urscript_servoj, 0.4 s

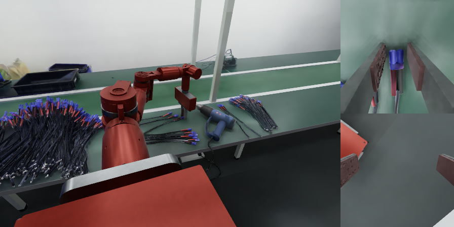R joints 166 -53 -112 -107 81 149 15, 369 -414 157, 13 -6 -99, 62 -78 13, 94. L joints 5 18 3 -55 -93 82 8, 396 792 14, 0 0 -100, 15 -99 0, 25. Torso joints 564. Base. Head 72 34. Camera 68 56 609, 25 77 -58, 95 -31 0
servoj([2.8918, -0.9311, -1.9549, -1.8737, 1.4102, 2.5977, 0.2577]) # right
rq_move(0) # right
servoj([0.0951, 0.3222, 0.0440, -0.9626, -1.6230, 1.4392, 0.1349]) # left
rq_move(187) # left
set_torso([0.564])
set_base([0.000, 0.000, 0.0000])
set_head([1.2490, 0.6008])

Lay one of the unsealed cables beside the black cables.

servoj([0.0893, 0.3221, 0.0452, -0.9621, -1.6222, 1.4485, 0.1348]) # left
rq_move(178) # left
set_base([0.000, 0.000, 0.0007])
set_head([1.2472, 0.5993])
